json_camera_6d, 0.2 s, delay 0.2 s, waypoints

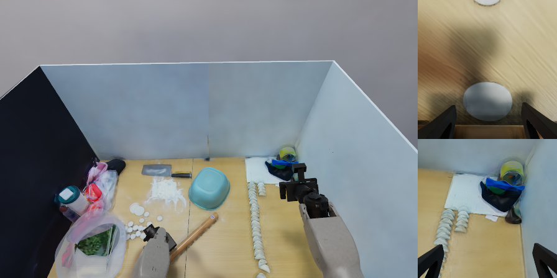R 338 178 829, 7 -14 99, 99 -12 -9, 89. L -199 492 900, -6 63 77, 73 -50 46, 63. Base. Camera 1015, 0 -68 -73
{"right": {"position": [0.338, 0.178, 0.829], "rotation": [-0.135, -0.982, -0.135, 0.988, -0.123, -0.088], "gripper": 0.089}, "left": {"position": [-0.199, 0.492, 0.900], "rotation": [-0.676, -0.595, 0.435, 0.735, -0.496, 0.463], "gripper": 0.063}, "base": [0.000, 0.000, 0.000]}

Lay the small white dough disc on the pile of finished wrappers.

{"right": {"position": [0.338, 0.177, 0.829], "rotation": [-0.135, -0.982, -0.134, 0.988, -0.124, -0.088], "gripper": 0.089}, "left": {"position": [-0.199, 0.500, 0.904], "rotation": [-0.676, -0.594, 0.437, 0.735, -0.493, 0.465], "gripper": 0.064}, "base": [0.000, 0.000, 0.000]}
